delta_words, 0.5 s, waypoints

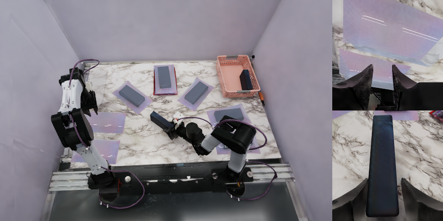R 22 916 415, -76 22 61, 63 1 78, 51. L -374 840 459, -2 100 8, 95 -1 30, 30. Camera 959, 1 87 49, 100 -1 0

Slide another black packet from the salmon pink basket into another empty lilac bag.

R down 1 near 4 ccw 1 close 1 L right 0 tipaway 0 close 1
